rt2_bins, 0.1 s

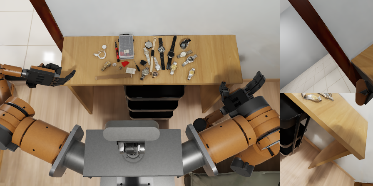R 330 -557 151, 77 0 -63, 1 100 1, 150, tips -94 -46 167, -184 -207 116, -160 -231 112, -38 -91 42, -19 -109 35. L 451 486 153, 92 8 -39, 11 -99 5, 137, tips -95 50 165, -169 196 130, -146 220 125, -36 90 44, -19 109 35. Camera -161 -22 1418, 33 0 -94, -1 -100 0

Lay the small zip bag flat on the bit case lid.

0 128 128 128 128 128 128 0 128 128 128 128 128 128 128 128 128 128 128 128 128 128 128 132 107 124 119 136 142 52 128 131 127 138 119 136 137 120 135 128 128 128 128 128 128
